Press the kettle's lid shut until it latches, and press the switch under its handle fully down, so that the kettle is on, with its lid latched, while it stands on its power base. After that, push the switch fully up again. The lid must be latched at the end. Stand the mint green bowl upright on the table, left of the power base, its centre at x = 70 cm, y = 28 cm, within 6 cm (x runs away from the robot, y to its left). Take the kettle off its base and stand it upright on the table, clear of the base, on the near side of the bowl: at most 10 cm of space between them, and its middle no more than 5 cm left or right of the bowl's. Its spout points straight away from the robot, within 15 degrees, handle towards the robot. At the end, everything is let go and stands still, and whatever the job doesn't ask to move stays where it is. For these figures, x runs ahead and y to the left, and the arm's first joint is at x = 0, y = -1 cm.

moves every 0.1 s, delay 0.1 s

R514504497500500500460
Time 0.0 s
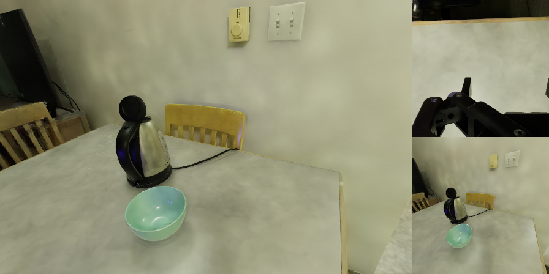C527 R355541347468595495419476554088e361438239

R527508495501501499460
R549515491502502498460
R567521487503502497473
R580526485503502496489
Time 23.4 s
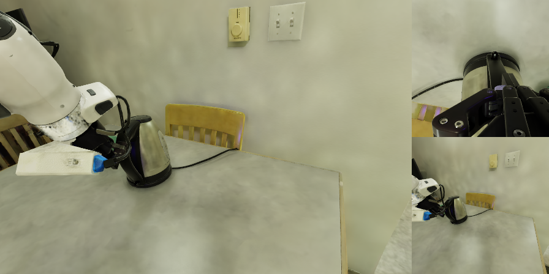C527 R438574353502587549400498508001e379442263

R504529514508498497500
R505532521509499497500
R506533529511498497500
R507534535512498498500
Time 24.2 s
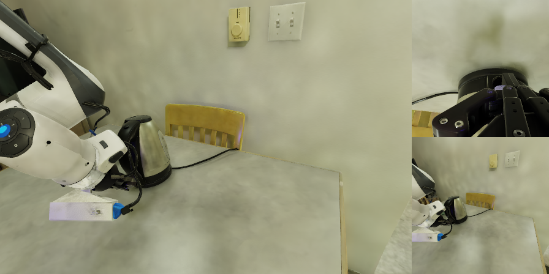C527 R438597360504580560400499508001e387453283

R507497520505498498500
R506495519505498498500
R504493516504498499500
R503492513504498499500
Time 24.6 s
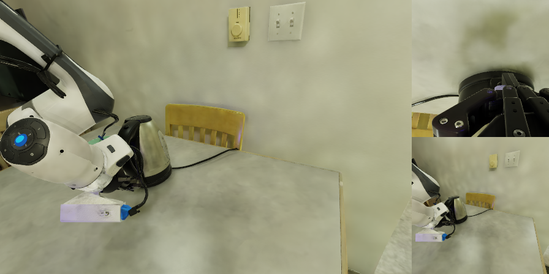C527 R439600363504579561400499508001e388456287

R502490511504498499500
R501489510504498499500
R501488509504498499500
R501487509504498499500
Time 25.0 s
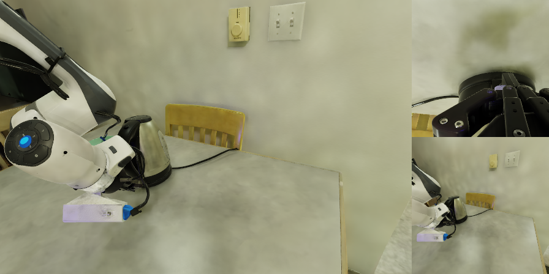C527 R440601364504579562400499508001e389457287

R502488507503499499500
R502490504
R501492501
R500494499
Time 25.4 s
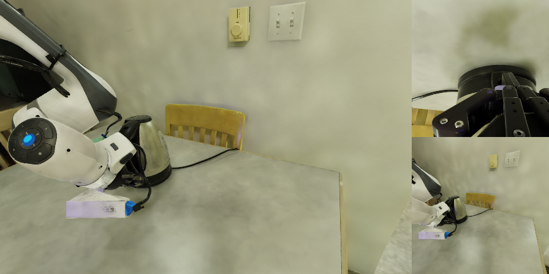C527 R440599367504577563400500507001e389457287

R500495498
R499497497
R498499497
R497500497
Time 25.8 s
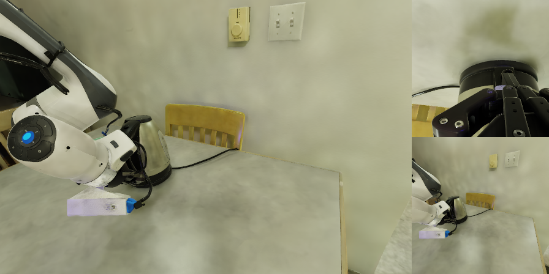C527 R441598367504577564400500507001e388456287

R497501497
R497500498
hold
hold
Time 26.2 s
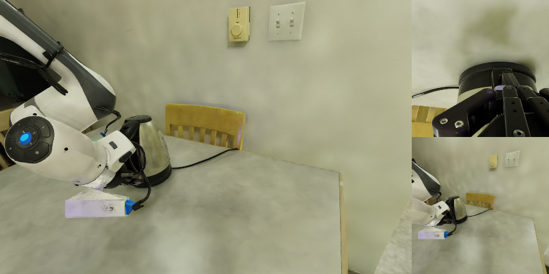C527 R440598366504577564400500507001e388456286

hold
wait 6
R501505502
R501508505
R501511506
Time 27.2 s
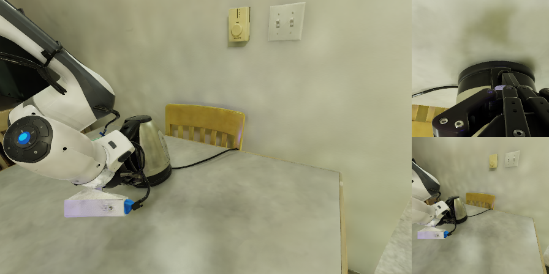C527 R440598366504577564400500507001e388456286

R501514506
R502517506
R504520505
R505520506
